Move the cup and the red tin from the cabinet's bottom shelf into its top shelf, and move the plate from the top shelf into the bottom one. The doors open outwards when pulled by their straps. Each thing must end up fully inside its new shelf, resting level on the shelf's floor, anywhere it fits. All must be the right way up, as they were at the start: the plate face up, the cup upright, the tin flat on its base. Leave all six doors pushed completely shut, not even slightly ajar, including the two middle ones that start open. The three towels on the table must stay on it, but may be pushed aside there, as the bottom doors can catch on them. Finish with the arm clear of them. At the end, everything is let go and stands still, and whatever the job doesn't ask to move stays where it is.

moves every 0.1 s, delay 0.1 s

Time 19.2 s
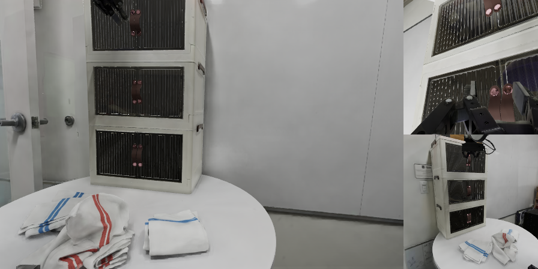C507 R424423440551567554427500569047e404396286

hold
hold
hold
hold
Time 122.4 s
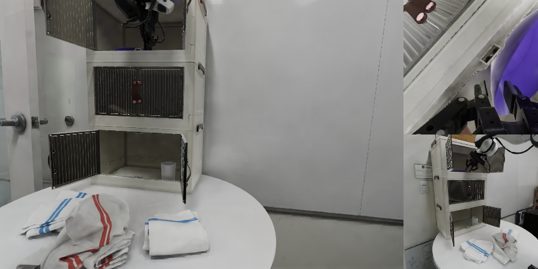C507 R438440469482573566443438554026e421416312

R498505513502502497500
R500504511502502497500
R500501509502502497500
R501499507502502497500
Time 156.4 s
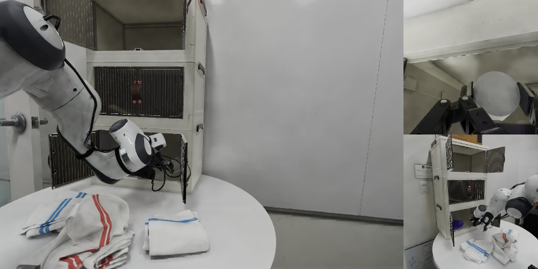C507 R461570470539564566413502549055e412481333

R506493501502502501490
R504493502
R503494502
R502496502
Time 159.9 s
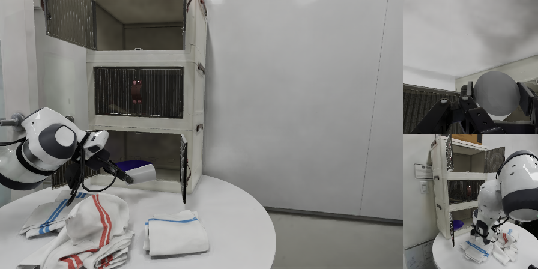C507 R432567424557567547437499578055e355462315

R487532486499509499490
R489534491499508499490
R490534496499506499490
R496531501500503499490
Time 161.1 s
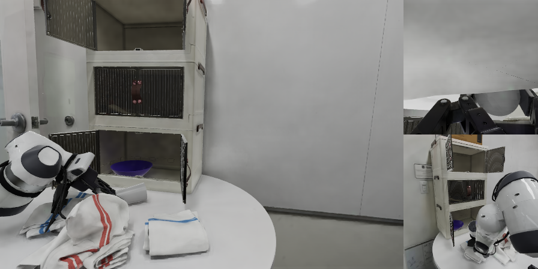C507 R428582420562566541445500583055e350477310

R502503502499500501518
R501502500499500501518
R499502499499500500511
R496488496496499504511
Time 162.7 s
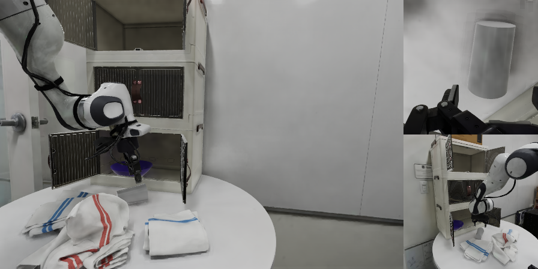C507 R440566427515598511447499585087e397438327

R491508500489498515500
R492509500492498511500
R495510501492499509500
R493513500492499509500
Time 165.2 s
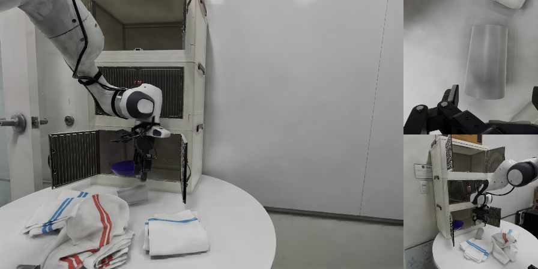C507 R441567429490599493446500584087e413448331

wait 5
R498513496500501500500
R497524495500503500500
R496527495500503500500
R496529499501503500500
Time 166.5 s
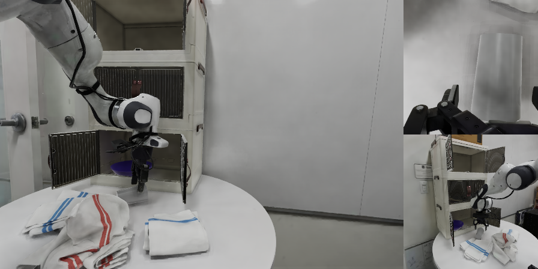C507 R439577424490599491448503585087e412452332

R497515507503502500500
R497514508504502500500
R497514509504501500500
R497515509504501501500
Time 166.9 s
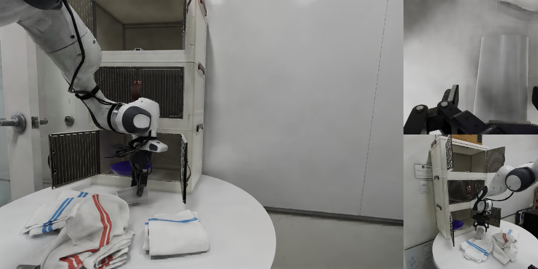C507 R439580424490599491449503586087e412454332

R497513508503501501500
R498510509503501501500
R498507510503501501500
R498505511504501501500
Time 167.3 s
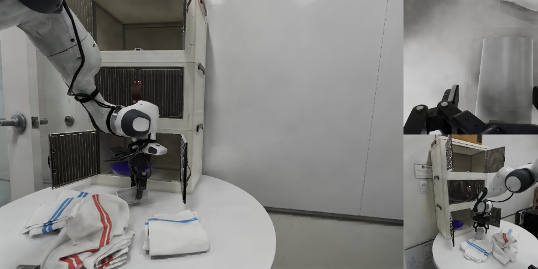C507 R439582423490599490449503586087e412455332

R498505511504501501500
R498505511504501501460
R499505509503500501460
R500504507502500501460
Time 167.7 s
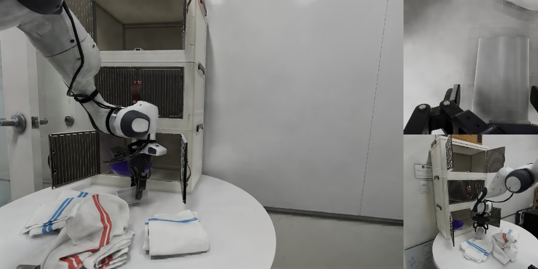C507 R438583425490599493450501586074e412455333

R502502505501500500460
R502501503501500500460
R501501501500500500460
R500501499500500500460
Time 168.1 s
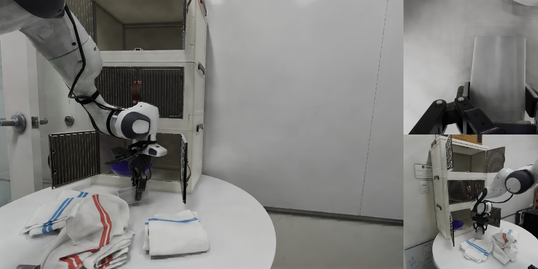C507 R438584426489599494450500587061e412457333

R500501499500500500460
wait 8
R499484497502500496490
R499468496504500493490
R498450494505499490490
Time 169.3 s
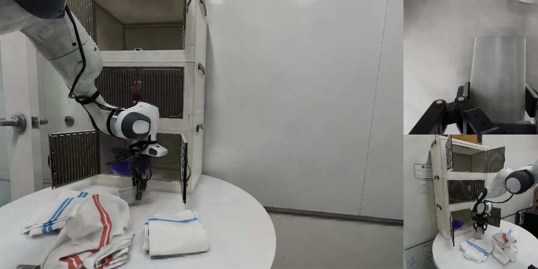C507 R439583428491600497450498587061e411454332

R496434490505499488490
R495420489507494486490
R495413488508490484490
R494411487510486484490
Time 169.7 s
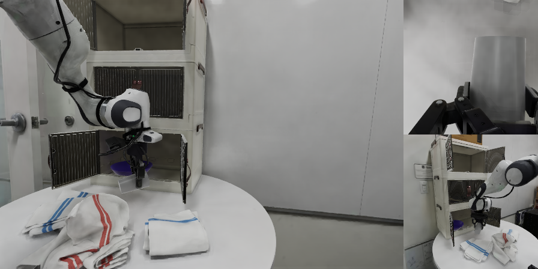C507 R438567431503600506446496584061e404443329

R494412486510483484490
R494413486510481485490
R496415485510480485490
R495414486511480486490
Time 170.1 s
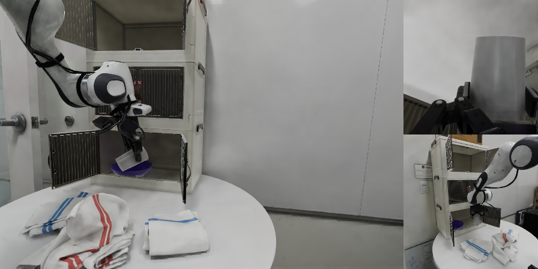C507 R436544434517596521432496573061e396427320

R494414486512480486490
R492413486512481487490
R490413486512482488490
R488414486512483490490
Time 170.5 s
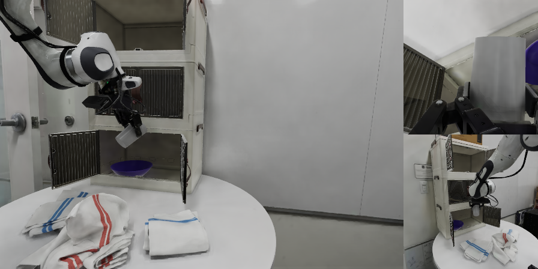C507 R434519437526588539420497560061e392414310

R487415486512484491490
R486416485512486493490
R485417485512487494490
R484419486512487495490
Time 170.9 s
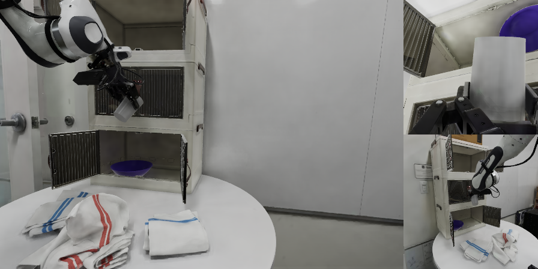C507 R430494439528578556412497547061e392405299

R484421486512488495490
R484423487512488496490
R484424488512489496490e528474455
R484426489512489497490
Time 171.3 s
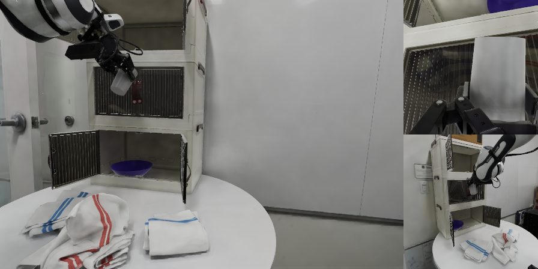C507 R425469440526566570407499536061e395398288

R485426489513489497490
R486426490513489498490
R486427491513489498490
R487428497513488498490
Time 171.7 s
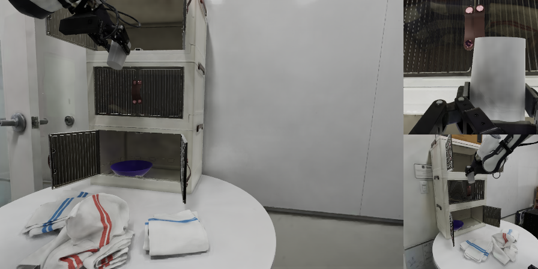C507 R419445441521553582403500525061e401393280

R488427503514488497490
R491438510513489498490
R497455514511491497490
R498469516508492497490
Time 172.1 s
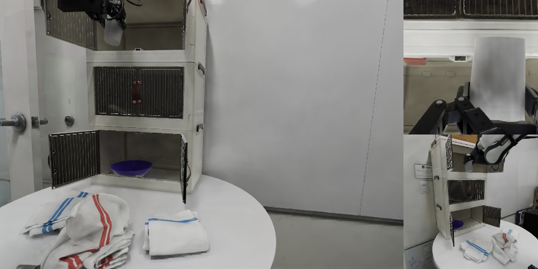C507 R415424444512539591401498514061e405392277

R502479516507494496490
R506482516507495497490
R508486522506497497490
R510488523505498497490
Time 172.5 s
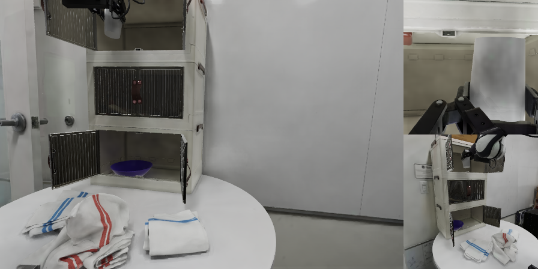C507 R414419448507533594400498508061e405393280

R510489534506498497490
R510490539506498498490
R509493546507499498490
R509496552507499498490
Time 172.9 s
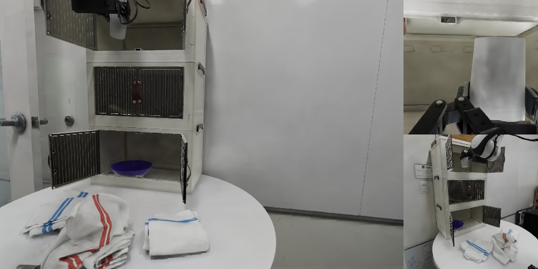C507 R416418456505528596400499506061e408397288

R506497550506499498490
R504497552506499498490
R504495554507499497490
R503493550507499497490
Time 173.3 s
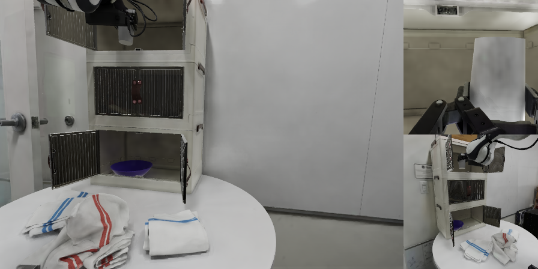C507 R418420469506524597400497507061e410404300

R501501545506499497490
R500510540506499496490
R499518528504499496490
R497522519503498496490
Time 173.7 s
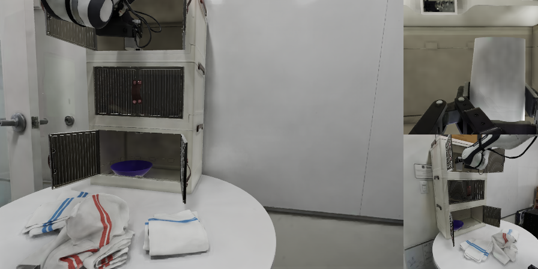C507 R420424479506520598400497507061e411412310

R496516511503498496490
R496511506502498496490
R496507504502498496490
R494506503501498496490
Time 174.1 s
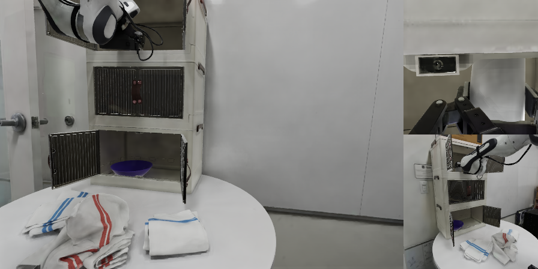C507 R421432482506519598400496507061e412416314

R493504502501498496490
R493504501501498495490
R493504501501498495490
R493505500500498496490
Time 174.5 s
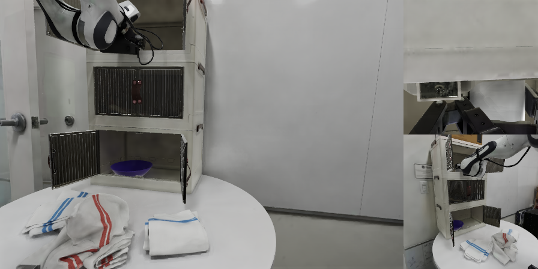C507 R421434482507518598400496507061e413418315

R493506500500498496490
R493506499500498496490
R493503499500498496490
R493503499499498496490
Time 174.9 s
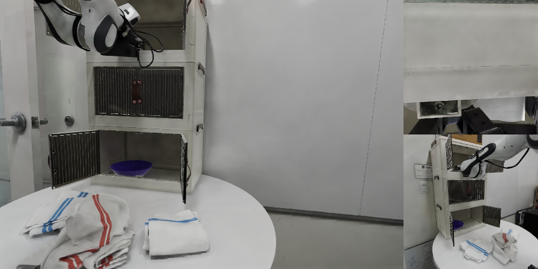C507 R421436482507517598400496507061e413419316

R493503499499498496490
R493503499499498496490
R493503499499498496490
R493503499499498496490
R493503498499498497490
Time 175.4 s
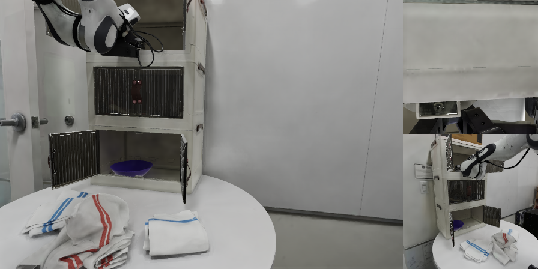C507 R420436482506517598400498507061e413419316

R495503498499499497490
R496503498
R497502498
R498502498
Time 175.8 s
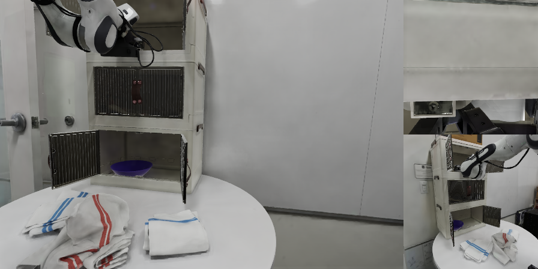C507 R420436482506517598400500506061e413419316

R498502498
R498502498
R498502498
R499502498
R500502499
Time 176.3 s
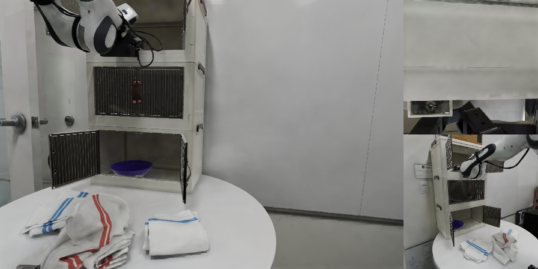C507 R419436482506517598400501506061e413419316

R501502499
R501502499
R502502500
R502502500
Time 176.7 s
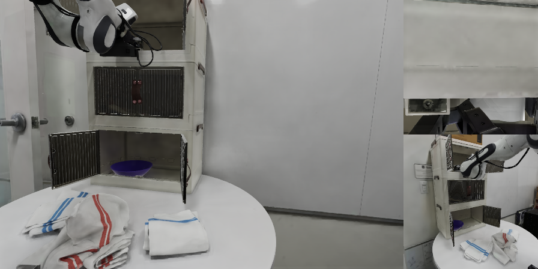C507 R419436482506517598400501506061e412418315

R502502500
R502503500
R502505500
R501505500
R501505500
R501505500499500501526
R501505500499500501526
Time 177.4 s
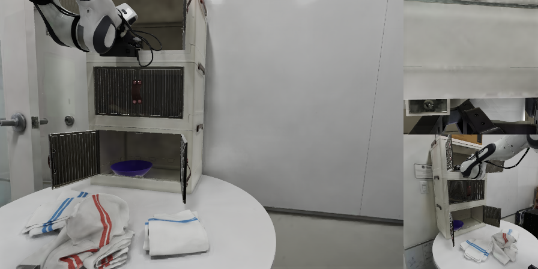C507 R419436482506517598400501506061e412418315

R501505500499500501526
R502499500500500501518
R502489502502500500509
R502485502
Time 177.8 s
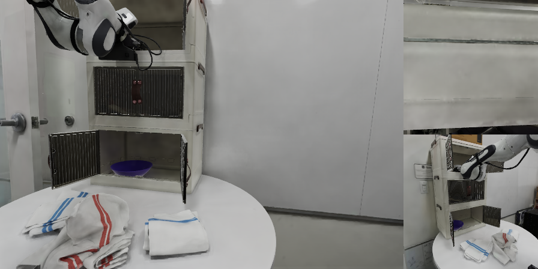C507 R419441481506520598400500506087e412418315

R502486502
R501489503
R501494503
R500498503
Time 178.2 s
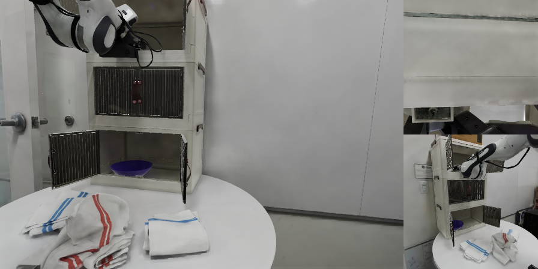C507 R419437481506518598400500506087e412418315

R499501503
R498502502
R498502502
R499502502
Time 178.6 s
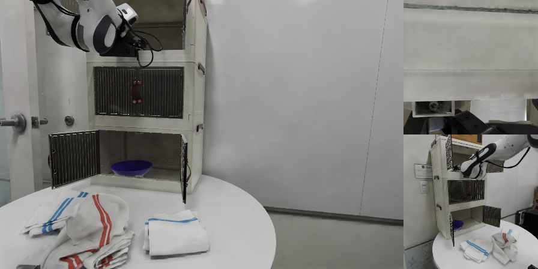C507 R419437481506518598400500506087e413417315

R499500488496499500500
R499497473491499500500
R498494458486500500500
R497491444481500500500
